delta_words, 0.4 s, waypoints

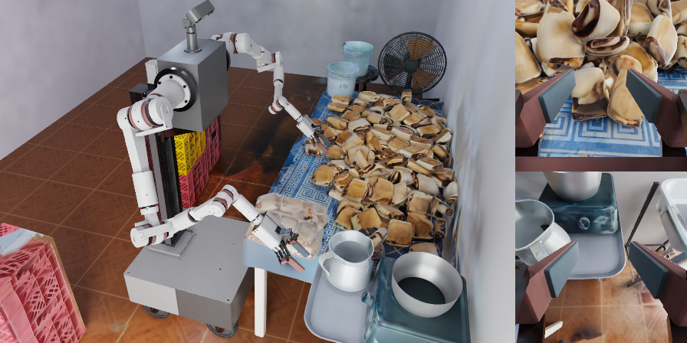R 141 1016 994, 71 66 -24, -32 0 -95, 57. L 343 1159 1905, 70 67 -23, -32 0 -95, 60. Base. Head 0 52. Camera 1324, 0 56 83, 100 0 0

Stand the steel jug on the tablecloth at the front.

R right 32 down 60 away 48 ccw 19 tipleft 12 open 1 L right 0 open 1 B500500500 E500499
